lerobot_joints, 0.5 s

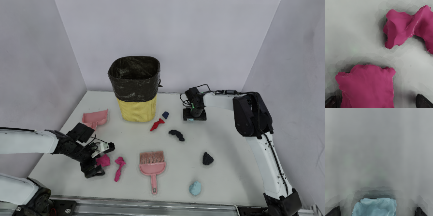R joints 27 140 109 -39 10 24, 502 -182 15, 39 0 -92, 2 -100 1, 81. L joints -24 77 25 -21 14 34, 193 272 15, 17 -33 -93, -87 -50 2, 95. Camera -161 -12 682, 75 1 -66, 3 -100 2
{"right_j1.pos": 26.7, "right_j2.pos": 139.6, "right_j3.pos": 109.1, "right_j4.pos": -39.1, "right_j5.pos": 10.3, "right_j6.pos": 23.7, "right_grip.pos": 85, "left_j1.pos": -23.9, "left_j2.pos": 76.9, "left_j3.pos": 25.2, "left_j4.pos": -21.4, "left_j5.pos": 13.7, "left_j6.pos": 33.8, "left_grip.pos": 99}

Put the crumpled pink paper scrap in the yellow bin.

{"right_j1.pos": 26.7, "right_j2.pos": 139.6, "right_j3.pos": 109.1, "right_j4.pos": -39.1, "right_j5.pos": 10.3, "right_j6.pos": 23.7, "right_grip.pos": 86, "left_j1.pos": -23.8, "left_j2.pos": 79.2, "left_j3.pos": 26.0, "left_j4.pos": -17.4, "left_j5.pos": 13.7, "left_j6.pos": 32.8, "left_grip.pos": 100}
